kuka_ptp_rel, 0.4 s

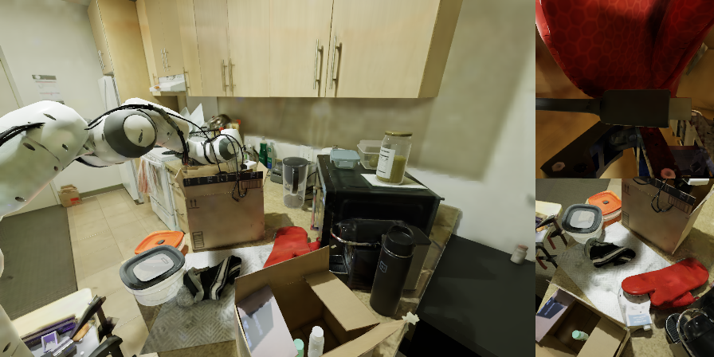R joints 33 61 -19 -59 3 111 48, 712 233 138, -2 -26 -96, 43 87 -25, 23. Camera 187 -458 611, 65 67 -36, 72 -70 0

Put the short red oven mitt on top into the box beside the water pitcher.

PTP_REL {A1 0.00, A2 0.12, A3 -0.03, A4 0.17, A5 0.05, A6 -0.06, A7 0.00}
GRIP(0.3)
